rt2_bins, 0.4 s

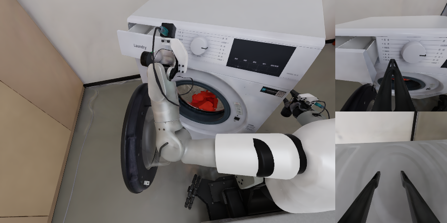R 361 -218 489, 99 -10 -11, -11 3 -99, 41. L 342 299 820, 87 -47 -14, -47 -88 1, 0. Camera -78 354 1081, 58 3 -81, -11 -99 -11

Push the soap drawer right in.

0 128 128 128 128 128 128 0 122 144 124 129 131 143 255
